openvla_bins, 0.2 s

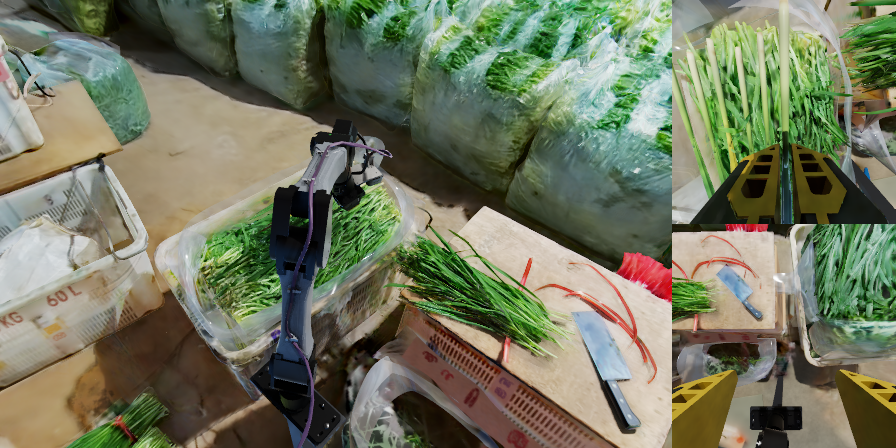R 575 319 527, 32 35 88, 74 49 -47, 93. L 31 -56 1091, 18 42 89, 53 72 -45, 7. Camera 929, 0 -69 -73

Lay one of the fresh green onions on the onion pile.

128 128 128 128 128 128 255 128 127 128 128 128 128 13
